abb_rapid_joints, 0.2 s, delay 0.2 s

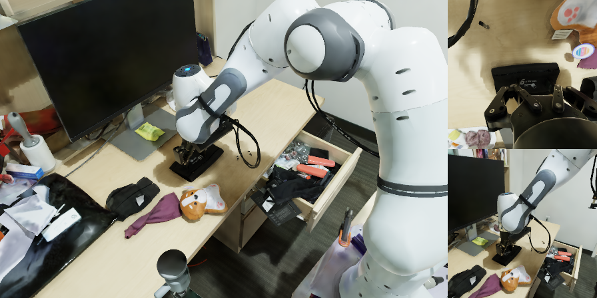R joints -17 38 16 -111 -16 147 10, 617 -13 24, 0 1 -100, -1 100 1, 70. Camera 44 445 830, 48 -50 -72, -72 -69 0
MoveAbsJ [-16.9,37.9,15.6,-110.8,-16.2,147.2,9.6], vmax, fine, tool0;
g_MoveTo 69.6;

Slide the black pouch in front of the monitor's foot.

MoveAbsJ [-19.5,31.4,18.9,-113.7,-15.0,143.3,8.1], vmax, fine, tool0;
g_MoveTo 87.5;
